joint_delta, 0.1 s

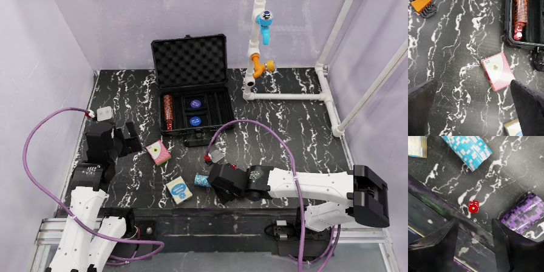R joints 73 76 50 -36 16 32, 113 -33 90, 40 35 -85, 61 -79 -4, 42. L joints -4 41 45 -36 -9 -14, 249 302 206, 84 9 -53, 19 -97 13, 91. Camera -177 18 954, 51 2 -86, 0 -100 -2

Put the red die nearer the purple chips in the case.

R531540496503515521499
